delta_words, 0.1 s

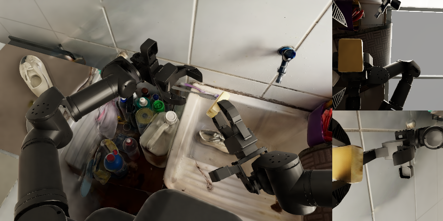R 153 563 300, -45 -16 88, 14 -98 -11, 56. L 95 554 345, 80 -18 -58, -59 0 -81, 93. Camera 751, 0 89 45, 100 0 0

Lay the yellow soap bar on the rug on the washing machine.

R right 0 close 41 L right 4 near 3 tipaway 0 open 1
